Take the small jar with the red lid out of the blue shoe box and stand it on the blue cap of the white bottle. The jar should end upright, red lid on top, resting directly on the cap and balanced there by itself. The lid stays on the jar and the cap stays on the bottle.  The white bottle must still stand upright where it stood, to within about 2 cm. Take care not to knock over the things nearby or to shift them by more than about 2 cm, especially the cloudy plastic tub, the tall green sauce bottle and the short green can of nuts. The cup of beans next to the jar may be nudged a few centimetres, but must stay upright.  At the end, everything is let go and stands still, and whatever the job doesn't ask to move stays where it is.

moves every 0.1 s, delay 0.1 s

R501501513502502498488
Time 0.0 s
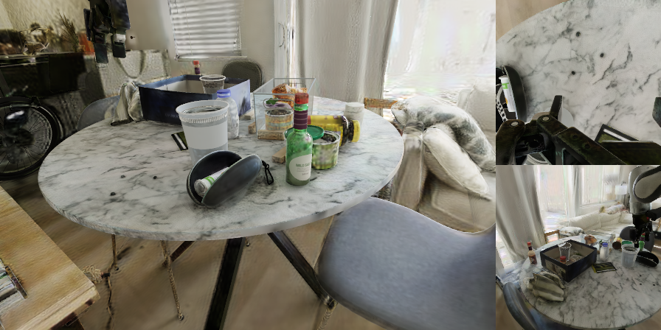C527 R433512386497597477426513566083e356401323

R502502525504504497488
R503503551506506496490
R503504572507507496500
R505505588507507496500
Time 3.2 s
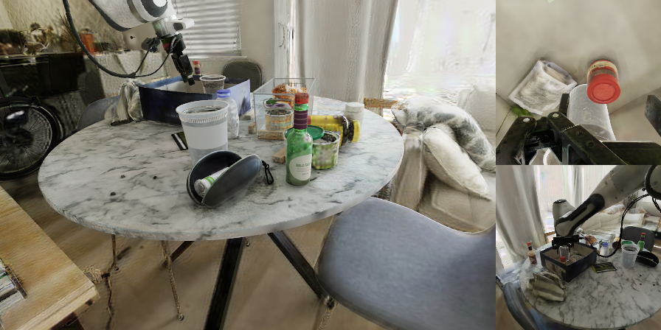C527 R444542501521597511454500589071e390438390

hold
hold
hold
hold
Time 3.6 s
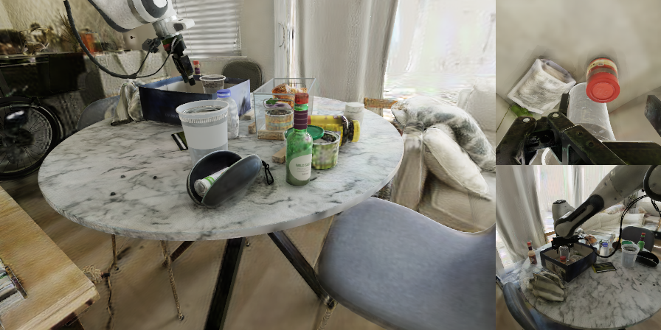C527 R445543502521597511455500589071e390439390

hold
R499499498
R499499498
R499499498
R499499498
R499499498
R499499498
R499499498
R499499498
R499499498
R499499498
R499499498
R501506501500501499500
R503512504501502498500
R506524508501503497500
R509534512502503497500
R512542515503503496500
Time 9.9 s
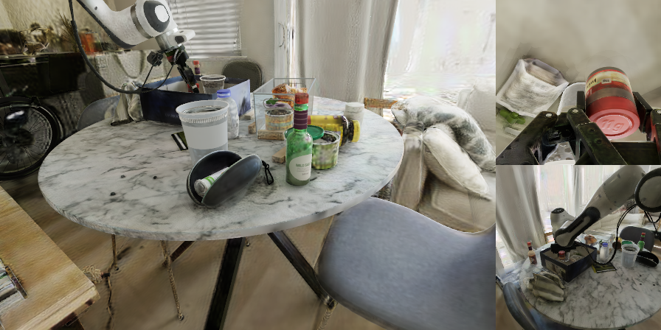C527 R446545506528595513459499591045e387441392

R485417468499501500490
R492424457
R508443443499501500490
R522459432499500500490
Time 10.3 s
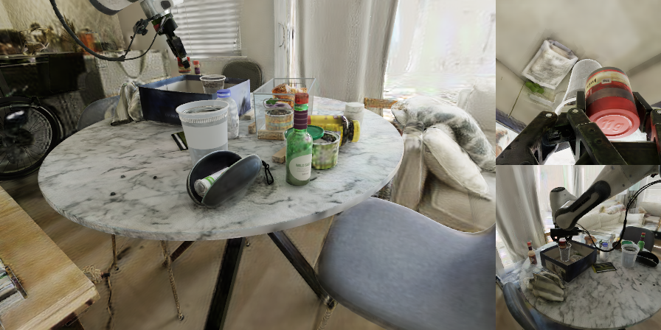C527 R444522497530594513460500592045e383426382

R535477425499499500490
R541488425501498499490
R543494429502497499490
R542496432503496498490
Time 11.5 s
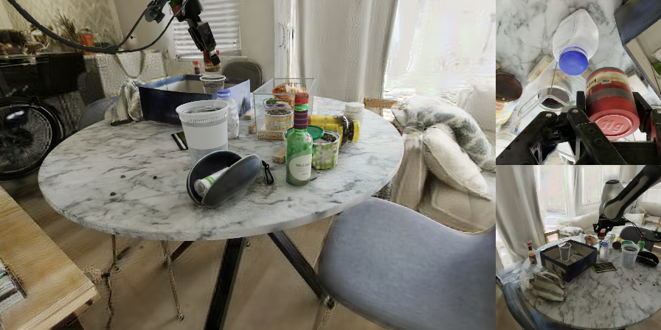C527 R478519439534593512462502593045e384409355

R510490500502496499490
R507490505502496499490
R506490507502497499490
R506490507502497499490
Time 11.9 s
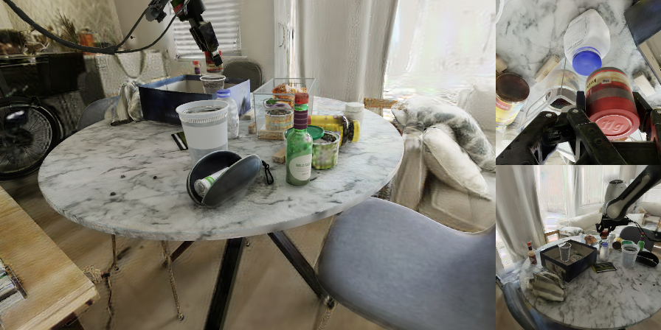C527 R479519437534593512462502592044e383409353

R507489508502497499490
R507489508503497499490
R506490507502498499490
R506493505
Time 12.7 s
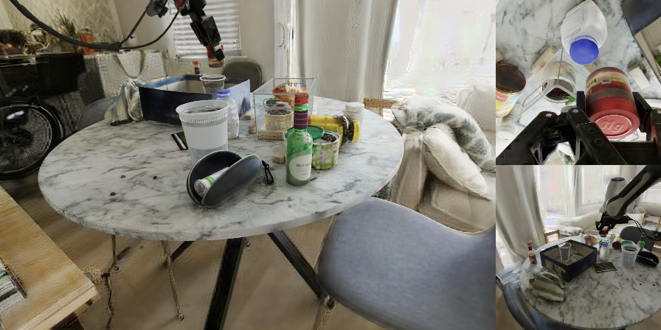C527 R480516439535593515459500591044e383408353

R501503501
R501503500
R501503500
R501502500
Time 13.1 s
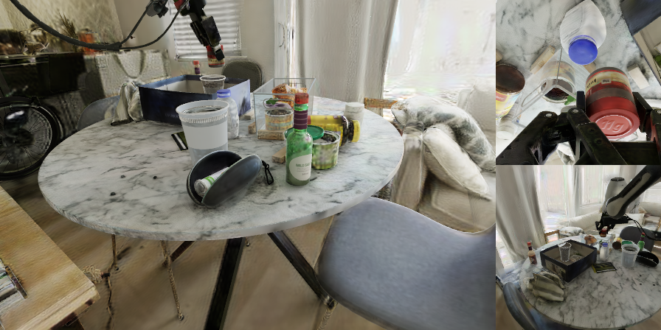C527 R480516439534593515459500591044e383408353

hold
hold
hold
hold
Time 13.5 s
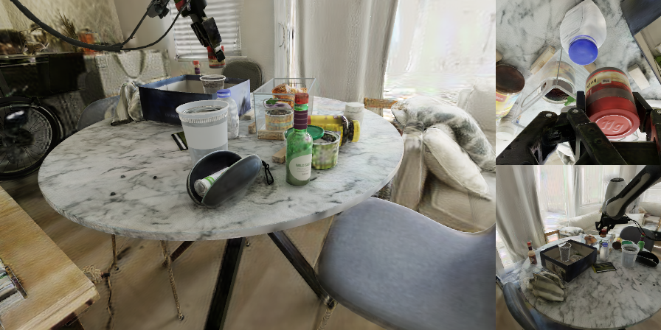C527 R481517439534593515459500591044e384409353

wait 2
R501503496
R504507493
R507513489
R509518487
R508523488
R507526491
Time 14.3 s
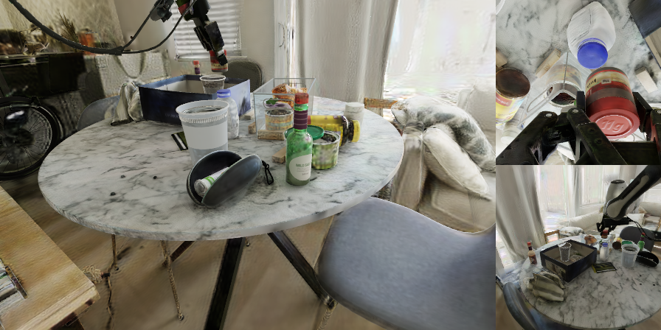C527 R483521436533593513461501592044e386410354

R504526495
R501524497
R500518499502498499490
R500514499502498498490
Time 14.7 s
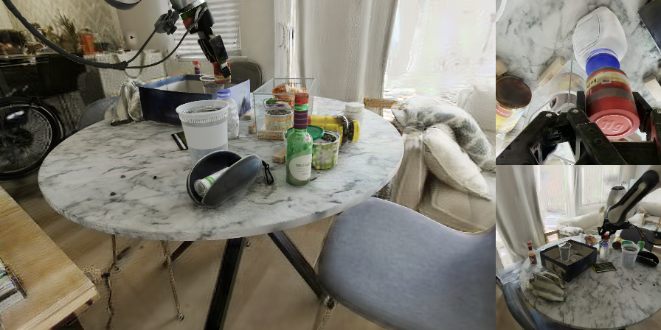C527 R484528435533594513461501592044e388412356

R500509499502498498490
R500507498502498498490
R500505498
R500504497
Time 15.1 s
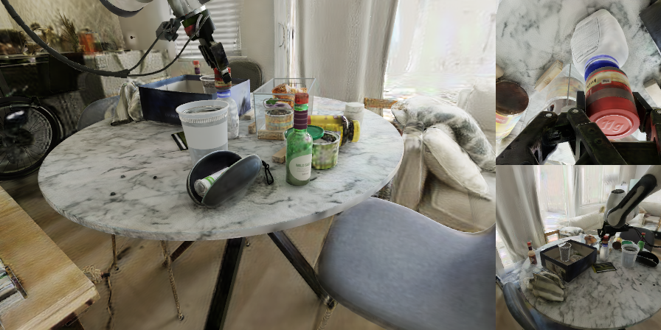C527 R484530435533594514460501592044e389412357

R500503497
R500503497
R500502498
R500501498
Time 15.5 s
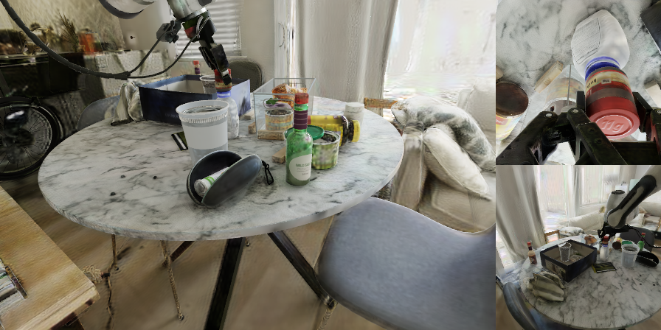C527 R484531435533594514460500592044e390413358

R500501498
R500500498
R499501497
R498501497
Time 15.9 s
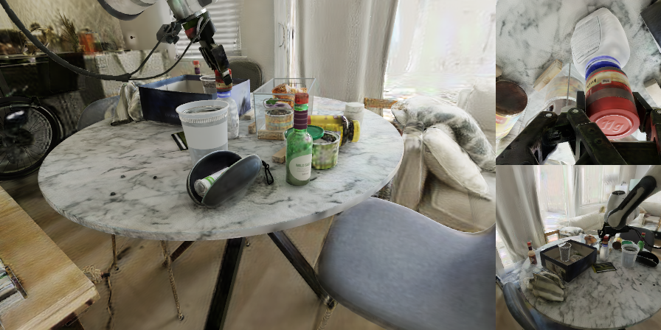C527 R485531435534593515459500591044e390413358

R497501498
R496501498
R496501498
R497500498
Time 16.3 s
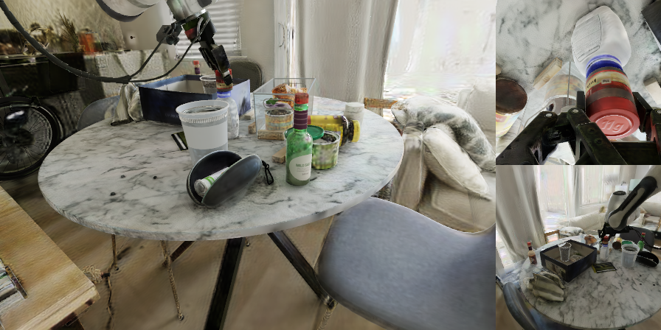C527 R485531435534593516459500591044e390413357

R497500498
R498500499
hold
hold
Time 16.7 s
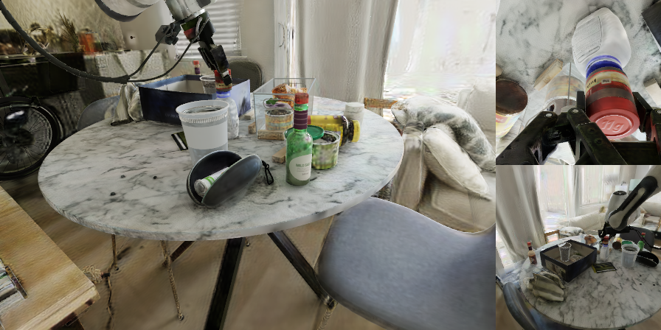C527 R484531435534593516459500591044e389412357

hold
hold
R500501500499501500527
R500501500499501500527
R500500500499501500527
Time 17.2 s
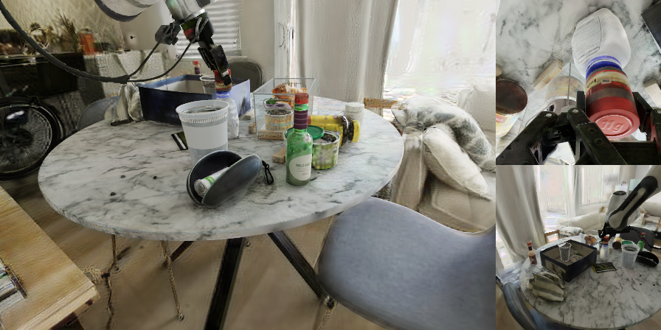C527 R484531435534593515458500591050e389412357

R501499500500501500521
R503497501500501500512
R503497501
R503497501
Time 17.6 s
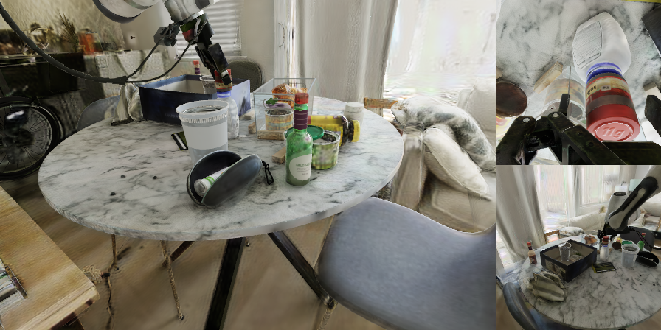C527 R483532434534593515458500591071e389412357

R503497501
R503497501
R502498501
hold
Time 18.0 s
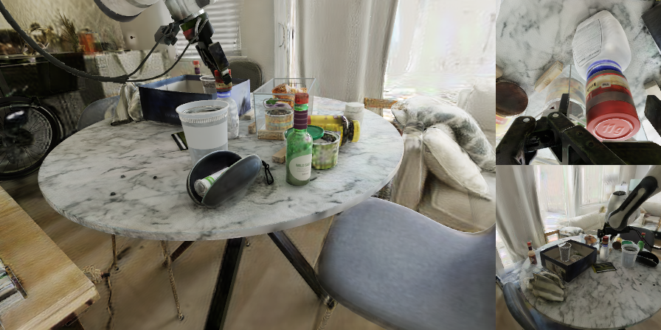C527 R484531435534593515459500591071e389412357

hold
hold
R498495499500500500512
R496490498500500500512
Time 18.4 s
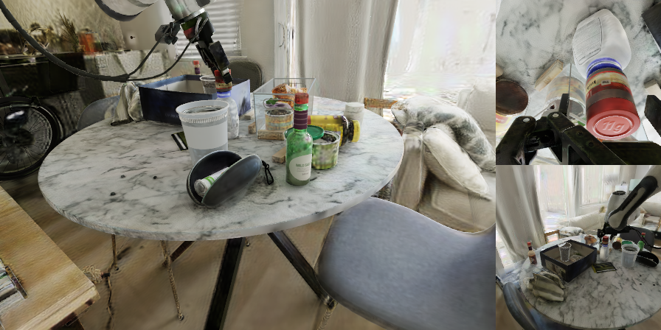C527 R484531435534593515459501591078e388412357

R490473495500500500511
R484458493
R477446491
R472440490
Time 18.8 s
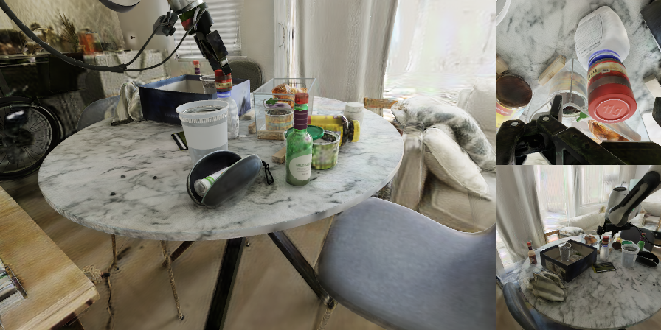C527 R483522434535593514460501592083e385409353

R472453490
R475467491
R481486493
R487498496
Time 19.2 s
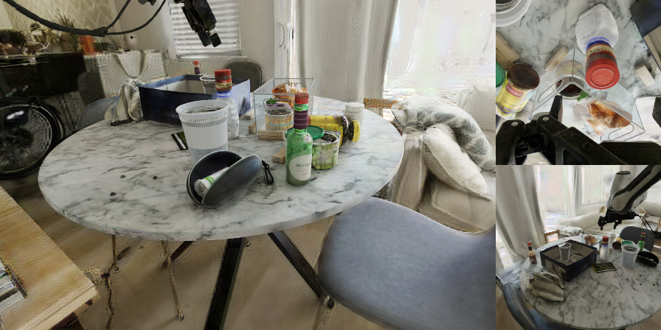C527 R478508431535593514460501592083e378405346

R490504498
R492505500
R493504501
R493503501
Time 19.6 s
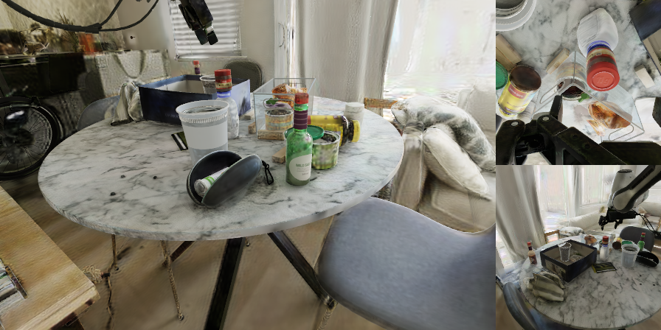C527 R477509431535593514460501592083e377405345

R494502501
R495501501
R497499501
R499498501
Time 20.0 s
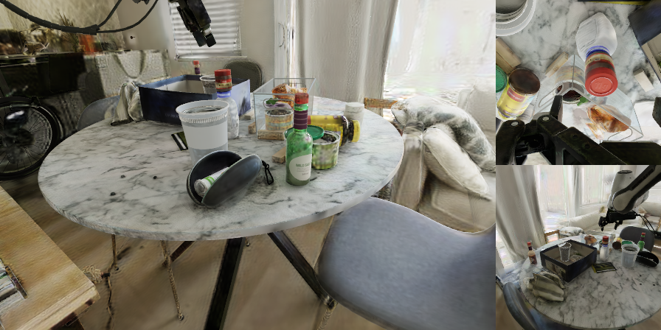C527 R476510431534593514460501591083e377405345

R500499502
hold
R501500502
R501501501
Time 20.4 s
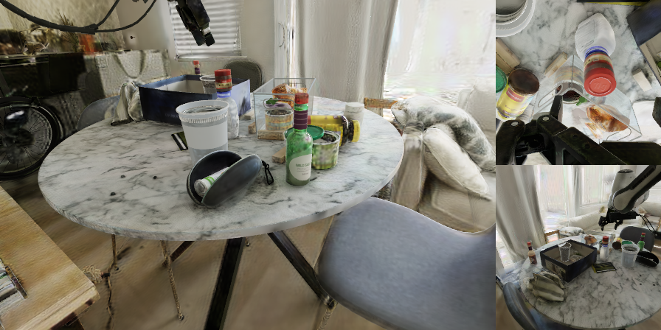C527 R475509431534593514459501591083e377404345

hold
hold
hold
hold
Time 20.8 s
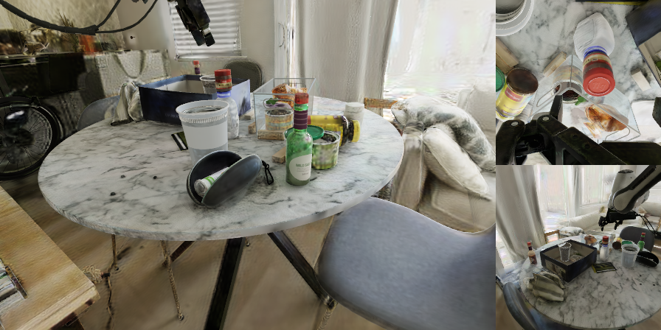C527 R475509431534593515459500591083e377404345

hold
hold
hold
hold
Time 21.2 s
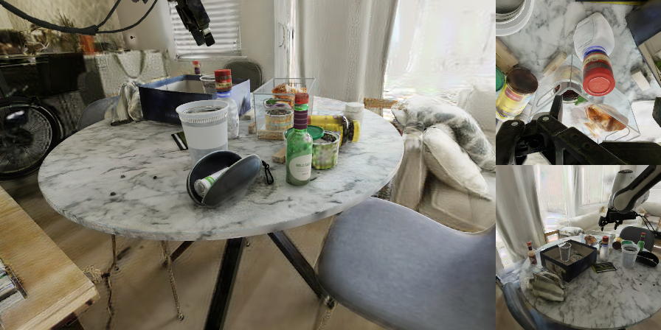C527 R475509431534593515459500591083e377404345

hold
hold
hold
hold
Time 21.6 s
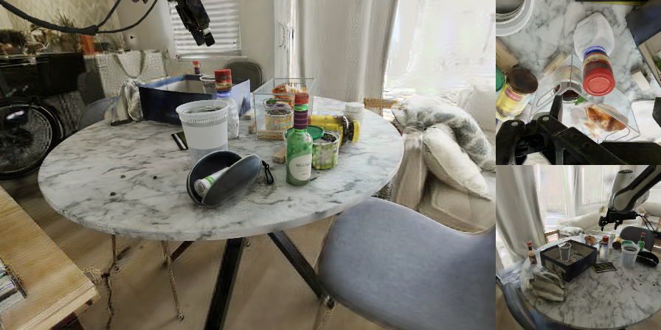C527 R475509431534593515459500591083e377404345

hold
hold
hold
hold
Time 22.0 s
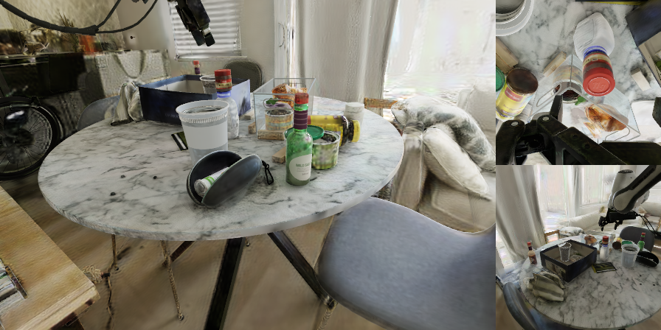C527 R475509431534593515459500591083e377404345

done
